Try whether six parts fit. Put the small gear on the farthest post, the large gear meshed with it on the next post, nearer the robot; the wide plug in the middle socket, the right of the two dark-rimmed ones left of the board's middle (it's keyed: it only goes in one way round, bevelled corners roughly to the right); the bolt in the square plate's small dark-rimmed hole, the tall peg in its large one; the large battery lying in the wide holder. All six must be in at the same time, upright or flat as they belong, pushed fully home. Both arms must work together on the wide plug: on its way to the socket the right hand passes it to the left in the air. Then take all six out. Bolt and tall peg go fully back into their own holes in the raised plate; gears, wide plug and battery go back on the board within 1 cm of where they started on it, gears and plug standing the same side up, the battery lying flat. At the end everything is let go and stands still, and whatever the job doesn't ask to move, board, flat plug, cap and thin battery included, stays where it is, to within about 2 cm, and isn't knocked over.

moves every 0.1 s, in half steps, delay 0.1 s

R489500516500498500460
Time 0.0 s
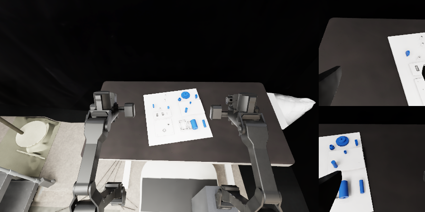C555 R572659362505563578600498495086 L443665369504561579600498497086

R476500534500496500460
R455502564501494502461
R441502584501492502483
R430510600501492502500
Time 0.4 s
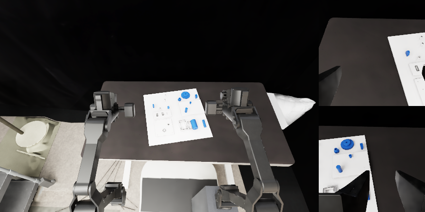C555 R564659374501563578600499499032 L443665369504561579600498496086

R426512605503490501500
R427520609503490501500
R426528608503490501500
R428538604503490501500
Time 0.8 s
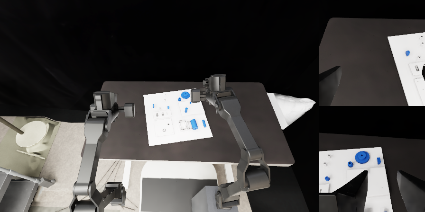C555 R551663392496562578600499505031 L443665369504561579600498496086

R429548601503490501500
R436564594501490502500
R439572588503490501500
R445590579503490501500
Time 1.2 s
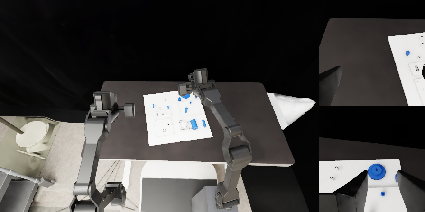C555 R538675412491561578599500511031 L443665369504561579600498496086

R454600569503490501500
R461612555503488501500
R469620545503488501500
R480620529503490501500
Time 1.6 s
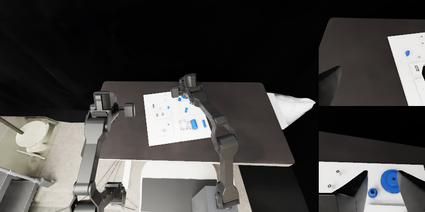C555 R528700426484560578598500520031 L443665369504561579600498497086

R488614519503492501500
R494584509501494502500
R496556505501494502500
R499524503
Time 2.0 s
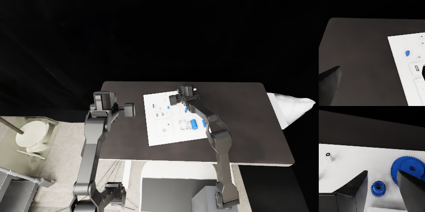C555 R527717428480560578597501524031 L443665369504561579600498497086

R498506501
hold
hold
R498508501
R497518502502502499500
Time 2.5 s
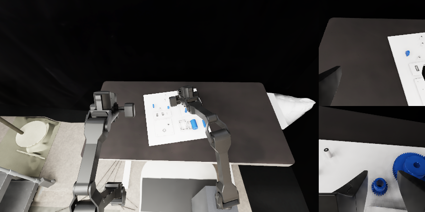C555 R527720428479559578597501525031 L443665369504561579600498497086

R497526502
R496532500
R500524500
R500516500
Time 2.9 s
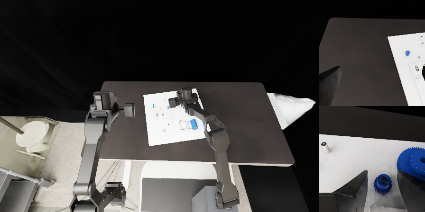C555 R526724428480559578597500525031 L443665369504561579600498497086

R500510500500500500479
R500504500500500500479
R500500500500500500491
hold
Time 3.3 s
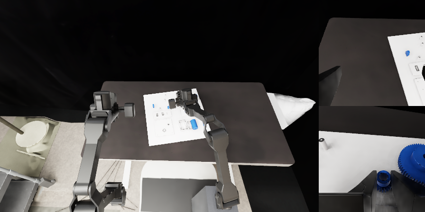C555 R526726428480559578597500525013 L443665369504561579600498497086

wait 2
R500490500
R499480498
R474462504500494500500
R449454508500490500500
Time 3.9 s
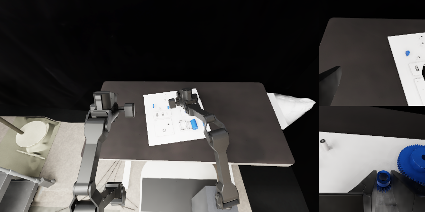C555 R525723428479559578597500525013 L443665369504561579600498497086

R424462514501488502500
R413478516499486503500
R434494511498490501500
R456494509500494500500
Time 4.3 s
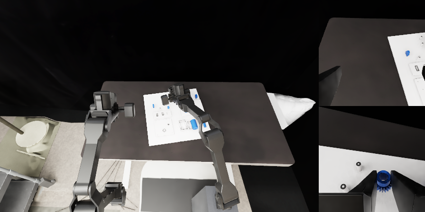C555 R509718431472559575594501534013 L443665369504561579600498497086

R469502507501496502500
R471508506
R480506503
R494500501
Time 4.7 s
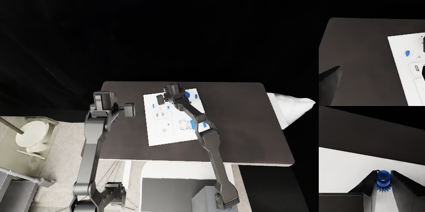C555 R504719432470559575593502536013 L443665369504561579600498497086

R501496502
hold
hold
hold
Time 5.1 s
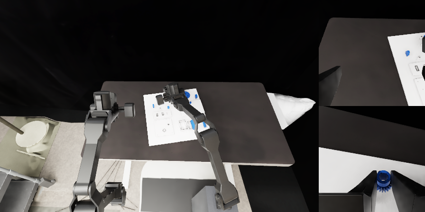C555 R504719432470559575593502536013 L443665369504561579600498497086

hold
R495500508
R492502517502498499500
R492504521
R491506520
R495506510
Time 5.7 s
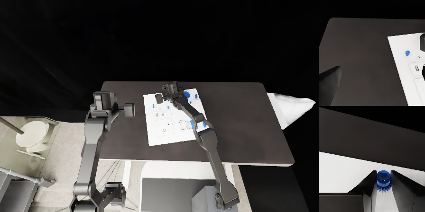C555 R503720436470559575593502536013 L443665369504561579600498497086

R498506504
R500508500
R500508500
R500506500
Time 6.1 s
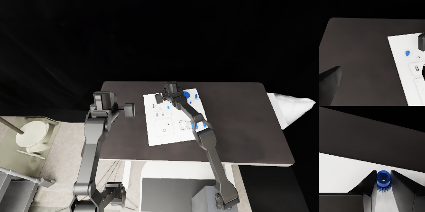C555 R502721436470559575593502536013 L443665369504561579600498497086

R500506500
R500506500
R501506502
R500504500
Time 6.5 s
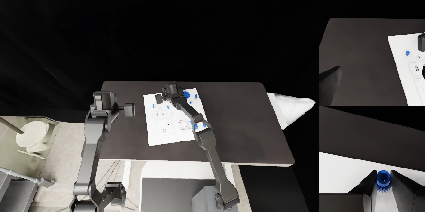C555 R502722437470559575593502536013 L443665369504561579600498497086

hold
hold
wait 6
R500508500502500499500
R501514502
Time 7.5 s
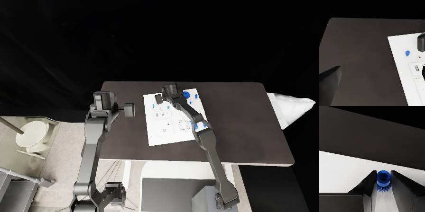C555 R502722437470559575593502536013 L443665369504561579600498497086

R498516501
R498516501
R498512501
R500512500
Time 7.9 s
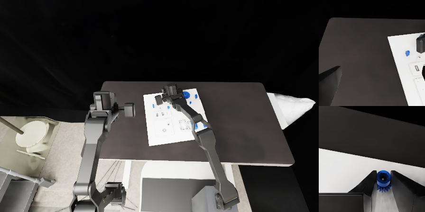C555 R502725437470558576593501536013 L443665369504561579600498497086

R499506498
hold
R501500502501500502518
R500500500500500500518
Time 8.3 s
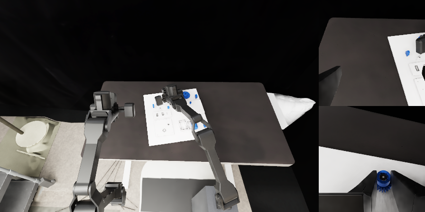C555 R502726437470558576593501536020 L443665369504561579600498497086

R497500499500500500511
hold
hold
hold
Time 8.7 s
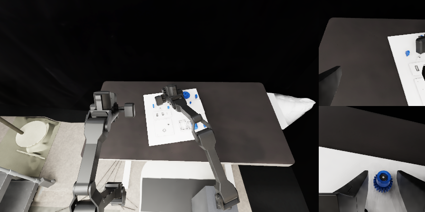C555 R502726437470558576593501536030 L443665369504561579600498497086

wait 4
R503482501
R504468500
R540470501493506497500
R573474504489512497500
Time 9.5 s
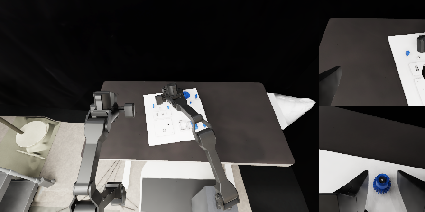C555 R504722437471559575594501535030 L443665369504561579600498497086

R606492504483518496519
R616498505482518494519
R611502504484516493508
R604502504487516494500
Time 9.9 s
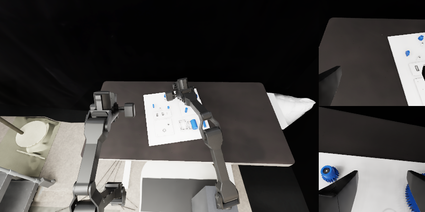C555 R524720438481567572597501524050 L443665369504561579600498497086

R570506503491512496500
R543510501494508499500
R516508499
R506506499
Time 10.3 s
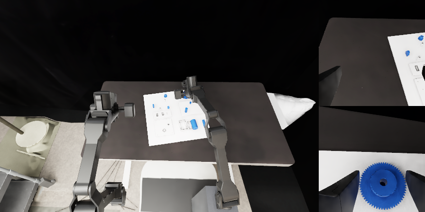C555 R537721438488571569598500517049 L443665369504561579600498497086

hold
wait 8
R497510499
R496522500
R498522501
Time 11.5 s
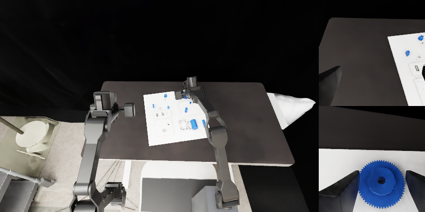C555 R537723438488571569598500517049 L443665369504561579600498497086

R500522500
R500510500497500499478
R500504500497500499478
R503502501500500500490
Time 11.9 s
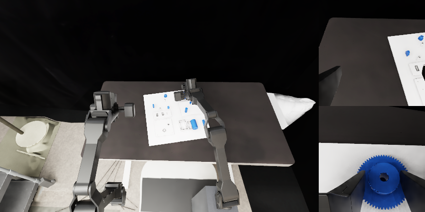C555 R537726438488572568598500517033 L443665369504561579600498497086

hold
hold
hold
R499500498500500500507
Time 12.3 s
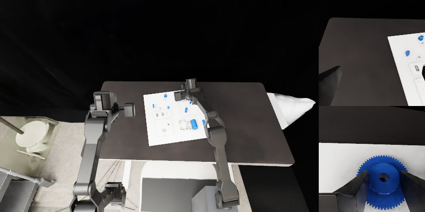C555 R537726438488572568598500517030 L443665369504561579600498497086

hold
hold
hold
hold
